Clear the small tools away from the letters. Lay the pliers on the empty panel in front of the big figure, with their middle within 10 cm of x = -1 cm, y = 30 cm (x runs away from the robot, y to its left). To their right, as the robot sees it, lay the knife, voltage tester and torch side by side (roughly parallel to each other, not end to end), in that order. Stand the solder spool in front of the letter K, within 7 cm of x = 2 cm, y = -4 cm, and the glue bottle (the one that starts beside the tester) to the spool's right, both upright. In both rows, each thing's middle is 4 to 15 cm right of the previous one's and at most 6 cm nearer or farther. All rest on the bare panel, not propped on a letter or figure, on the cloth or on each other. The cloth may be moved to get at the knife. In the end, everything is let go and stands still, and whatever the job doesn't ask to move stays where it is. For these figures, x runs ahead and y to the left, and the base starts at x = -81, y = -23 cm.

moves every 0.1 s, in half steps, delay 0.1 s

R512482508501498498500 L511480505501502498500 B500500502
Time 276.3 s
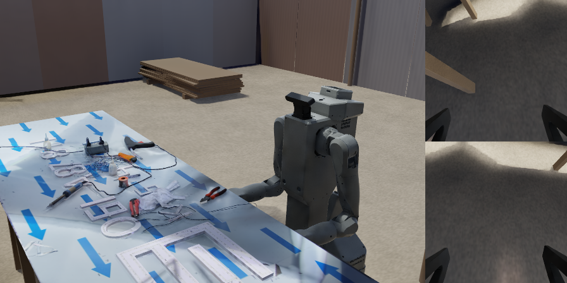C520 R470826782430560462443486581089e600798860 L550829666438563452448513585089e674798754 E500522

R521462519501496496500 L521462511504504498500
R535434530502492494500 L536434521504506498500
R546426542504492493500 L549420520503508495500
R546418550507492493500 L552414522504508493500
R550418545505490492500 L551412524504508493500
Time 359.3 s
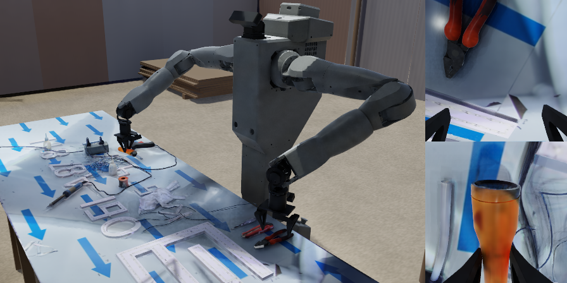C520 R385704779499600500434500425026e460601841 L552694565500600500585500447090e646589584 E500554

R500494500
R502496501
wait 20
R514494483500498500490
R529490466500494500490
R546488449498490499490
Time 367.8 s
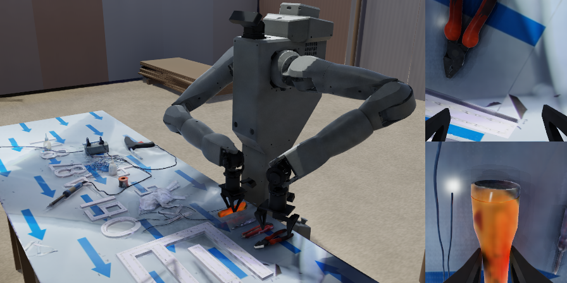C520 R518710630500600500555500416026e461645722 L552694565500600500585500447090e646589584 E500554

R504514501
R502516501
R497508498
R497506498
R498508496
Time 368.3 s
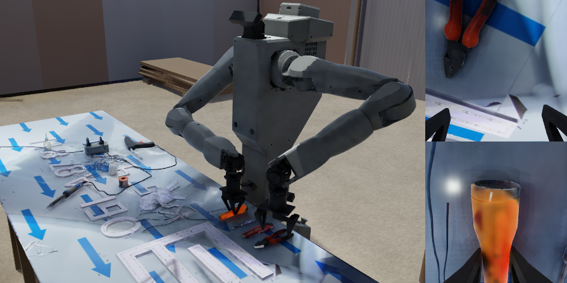C520 R519713631501600501555500417026e463649723 L552694565500600500585500447090e646589584 E500554

R498506496e512514508
R495504497e512514508
R501508503500498500518
R502502501500498500518
R498500499500498500517
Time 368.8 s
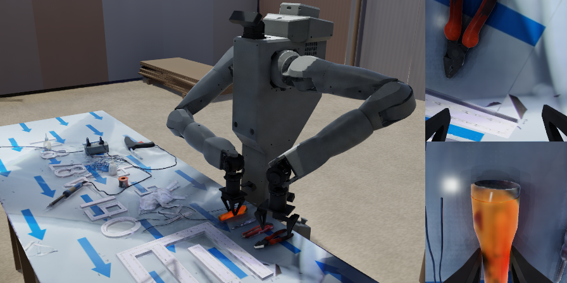C520 R519713630500600499555499417033e465650724 L552694565500600500585500447090e646589584 E500554

hold
hold
hold
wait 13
R502474501
R500450500
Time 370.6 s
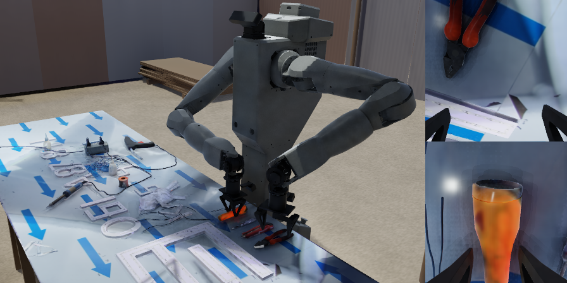C520 R519713630500600500556499417043e464650724 L552694565500600500585500447090e646589584 E500554

R493424503
R482406502497504501500
R452430514496510502500
R433468530499514502500e444456535
R424490539502516501500e443456544
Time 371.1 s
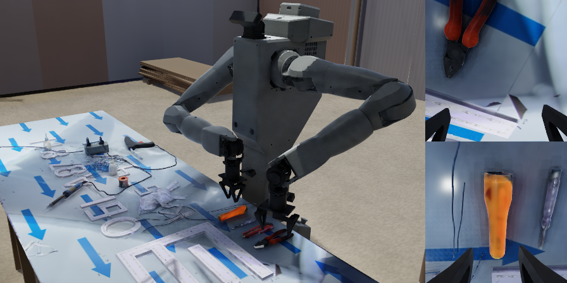C520 R517698632501600498555498416043e460646725 L552694565500600500585500447090e646589584 E500554

R423496541502516504529
R427490536499514502529
R430490533498514499517
R430494538500516500500
R427496538502516501500e462468554
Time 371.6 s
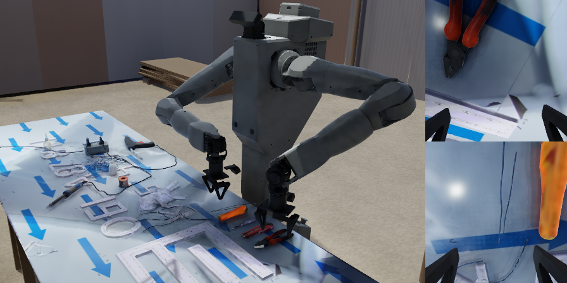C520 R500699642500600500545500411071e450640737 L552694565500600500585500447090e646589584 E500554

R431492536500516500500e464464551
R424486532499516502500
R425492537499516502500
R430494538499516502500
R432494539500516500500
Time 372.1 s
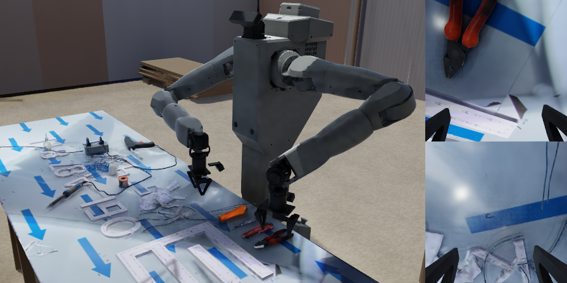C520 R483698650500600500534500406071e443635750 L552694565500600500585500447090e646589584 E500554

R432494539500516500500
R431494536500516500500
R432494539500516500500
R430494538499516502500e482470553
R430494538499516502500e484468550
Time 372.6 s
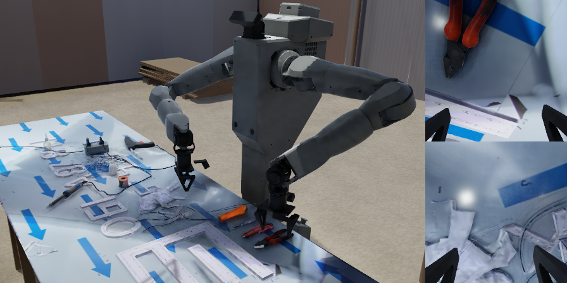C520 R468698659500600500522500402071e440632763 L552694565500600500585500447090e646589584 E500554

R428490537499516502500
R427490538500516500500
R430492538500516500500
R427492538499516502500
R428492537499514502500
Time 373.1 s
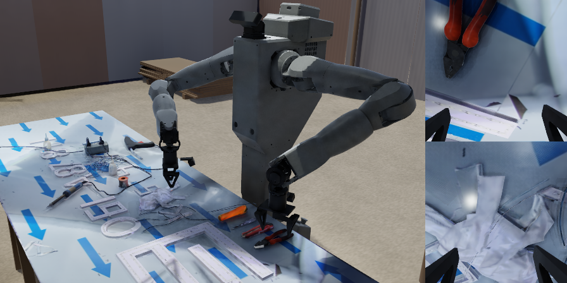C520 R453698668500600500510500400071e437627774 L552694565500600500585500447090e646589584 E500554

R430492538500514500500
R428492537500516500500
R428492537499516502500
R429492535499516502500
R430492538500514500500
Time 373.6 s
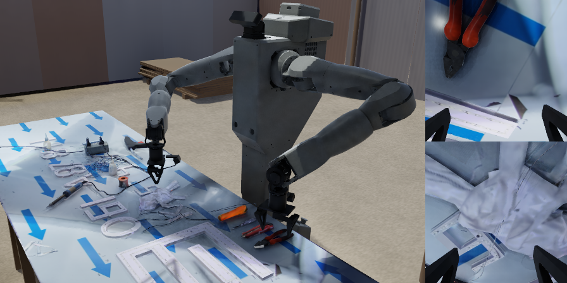C520 R437698677500600500498500400071e437624783 L552694565500600500585500447090e646589584 E500554

R428492537500514500500
R428490537499516502500
R429492535499516502500
R430492538500514500500
R431494536500514500500
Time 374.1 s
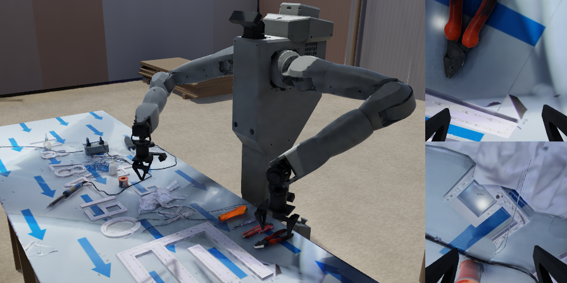C520 R421698686500600501486501401071e437621790 L552694565500600500585500447090e646589584 E500554

R429494535499514502500
R432494534499512502500
R439496532499510502500
R455494521497508501500
R465494518498506499500
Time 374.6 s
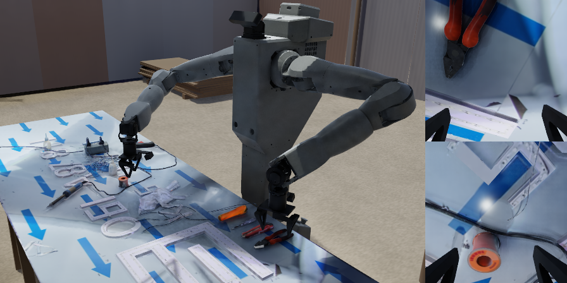C520 R406699694500600501477501403071e438619795 L552694565500600500585500447090e646589584 E500554

R469494515
R471494512499504502500
R472494510
R478492507499504502500
R481492507
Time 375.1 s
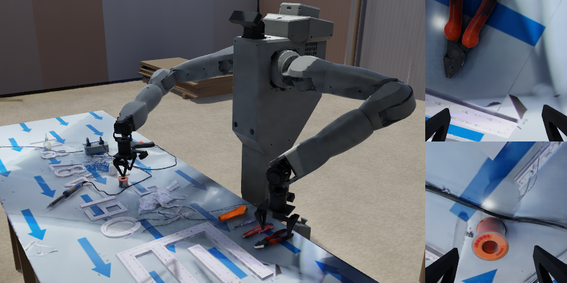C520 R400699698500600501474501403071e438619796 L552694565500600500585500447090e646589584 E500554

R482492505500504500500e503504502
R481492504e503504502
R482496505
R493500507
R499502504
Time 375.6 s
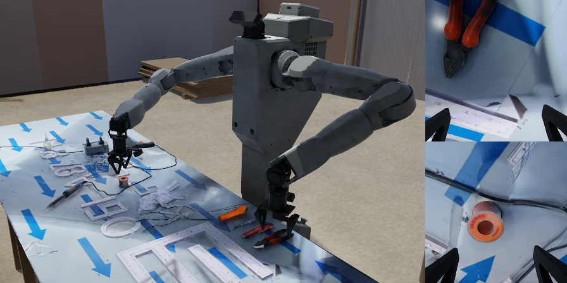C520 R395697698500600499472499404071e438619796 L552694565500600500585500447090e646589584 E500554

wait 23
R500496500
R503516509
R506534516499502502500
R508554517
R507562514
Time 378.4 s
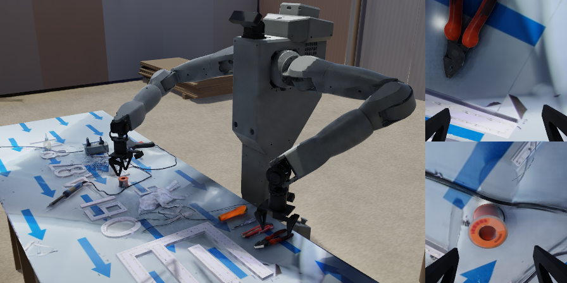C520 R396701699499600498472498404071e438620796 L552694565500600500585500447090e646589584 E500554

R503548507
R500530500
R503516492
R503510492
R501504496
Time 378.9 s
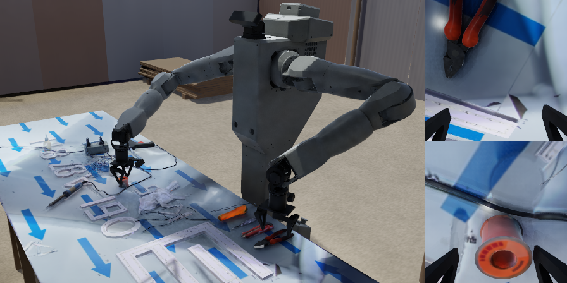C520 R396710702499600500470499405071e440623796 L552694565500600500585500447090e646589584 E500554

hold
R503500499500500500460
R501500498500500500460
R501498498500500500460
R503498499500500500460
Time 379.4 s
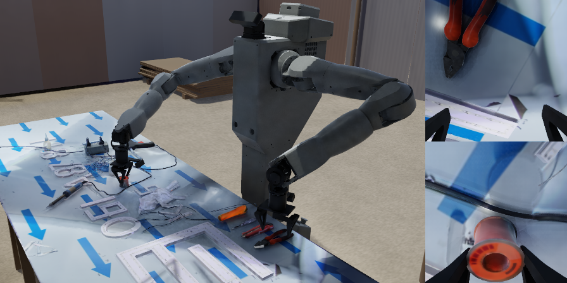C520 R395711702499600499470499405046e440623796 L552694565500600500585500447090e646589584 E500554

R501498498500500500460
R500498500500500500460
R500480500
R501462498
R499440497
R498428499
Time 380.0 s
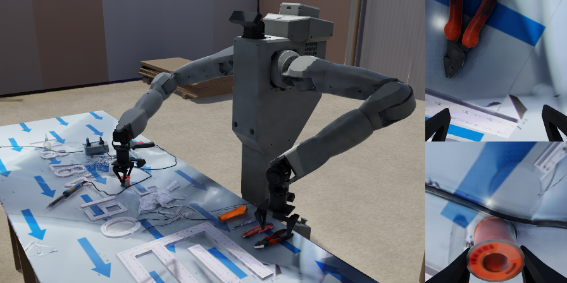C520 R398710701500600500472500404046e440623796 L552694565500600500585500447090e646589584 E500554

R487440501
R483464501
R494488501
R497492501
R499494502
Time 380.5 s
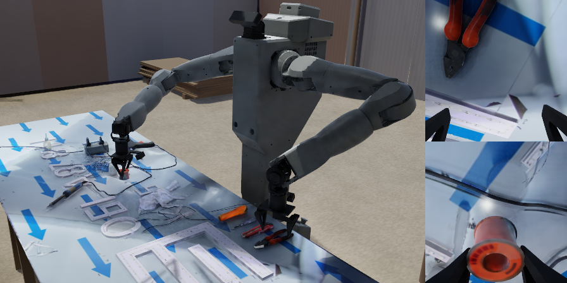C520 R397701701499600499472499404046e439620798 L552694565500600500585500447090e646589584 E500554

R499496502
R499496502
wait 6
R526496486
R554494473
R557494471
R557496471
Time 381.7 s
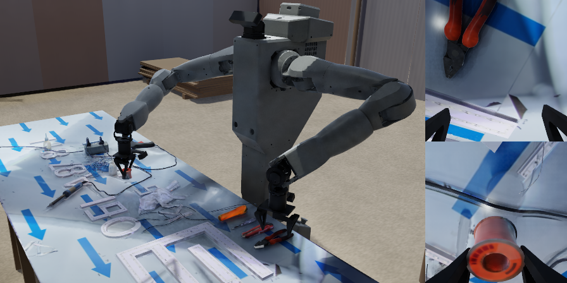C520 R401700699499600499470499405046e439620798 L552694565500600500585500447090e646589584 E500554

R561498468
R567498463
R575500458
R572500459
R569498464
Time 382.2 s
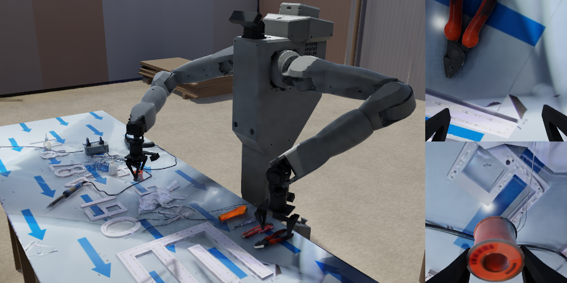C520 R416699692499600499469499405046e439622796 L552694565500600500585500447090e646589584 E500554

R570498462
R571498461
R568498461e506524473
R570498462e507526471
R575502463
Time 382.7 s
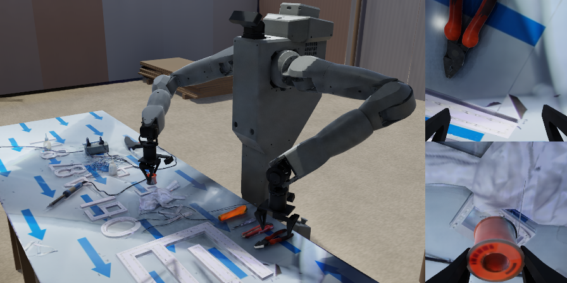C520 R432700685499600500470500405046e440626791 L552694565500600500585500447090e646589584 E500554

R570498462
R571496461
R572496459
R570496459
R570496459
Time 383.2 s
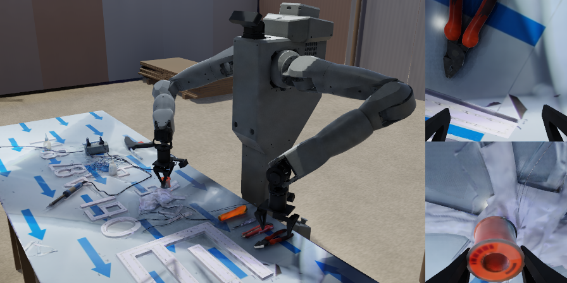C520 R448700677499600500469499405046e441631784 L552694565500600500585500447090e646589584 E500554

R571496461
R572498463
R573498462
R572496459e499504447
R571496461e499502447
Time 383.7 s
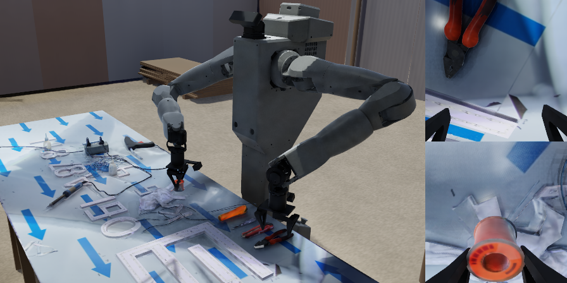C520 R464700669499600500469500405046e442635774 L552694565500600500585500447090e646589584 E500554

R571494461
R567486453
R566488457
R570496459
R573502462
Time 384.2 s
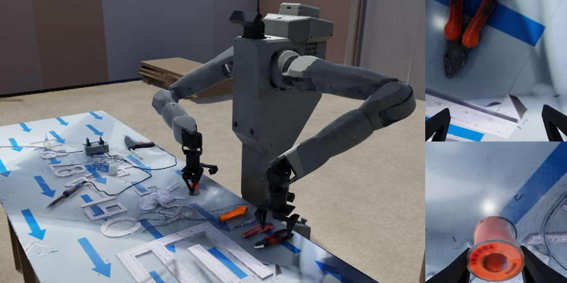C520 R480701660500600500469500405046e443638762 L552694565500600500585500447090e646589584 E500554

R567504463
R544500474
R525512483
R520524487
R515530491
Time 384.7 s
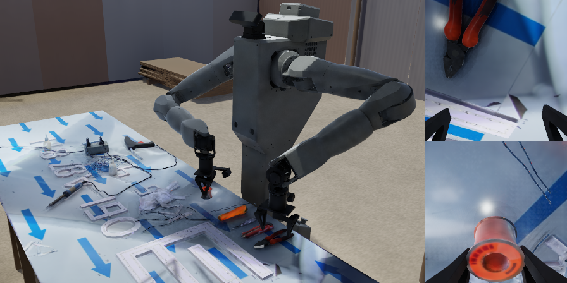C520 R492702654500600499471499404046e446641752 L552694565500600500585500447090e646589584 E500554

R514526493
R510520492
R506516494
R503514495e516518505
R502512494e516520505
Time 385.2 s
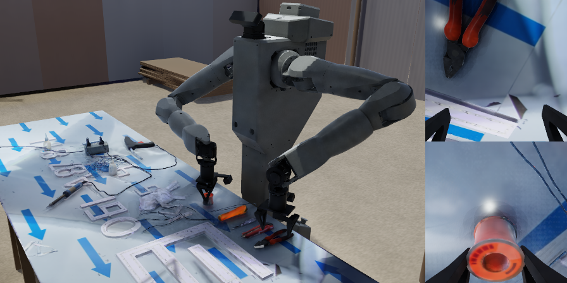C520 R493709655499600500470500405046e449644752 L552694565500600500585500447090e646589584 E500554

R508512495
R508510498
R503506495
R504506498
R504504498
